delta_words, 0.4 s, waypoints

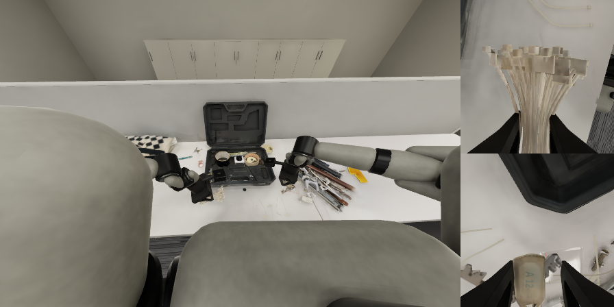R 257 523 339, 1 100 1, 45 -2 89, 37. L -80 500 248, 38 92 2, 29 -10 -95, 22. Base. Camera 607, 0 71 71, 100 0 0

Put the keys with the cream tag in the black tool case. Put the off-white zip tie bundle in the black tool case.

R left 65 down 5 away 98 tipnear 1 cw 11 close 37 L left 17 up 1 away 89 tipaway 6 cw 18 tipleft 2 close 22 B500500500
